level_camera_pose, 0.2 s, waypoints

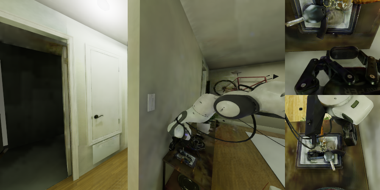R 302 577 768, -20 95 22, -72 1 -69, 74. Camera 643, 0 6 100, 100 -1 0
R575644442480595522428501431074

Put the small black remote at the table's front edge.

R577643438481596520429500430033
